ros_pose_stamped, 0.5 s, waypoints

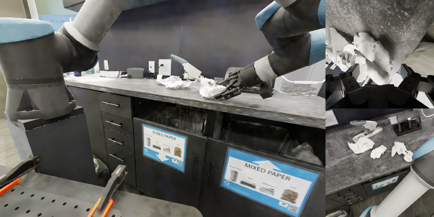R 453 -407 47, 32 79 -53, -87 2 -49, 75. Camera -152 -470 150, 83 46 -32, 49 -87 2
pose: {position: {x: 0.4532, y: -0.4066, z: 0.0471}, orientation: {x: -0.685, y: 0.544, z: 0.136, w: 0.465}}
gripper: {position: 0.0746}

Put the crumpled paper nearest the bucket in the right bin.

pose: {position: {x: 0.4532, y: -0.4065, z: 0.0473}, orientation: {x: -0.685, y: 0.545, z: 0.135, w: 0.465}}
gripper: {position: 0.0170}
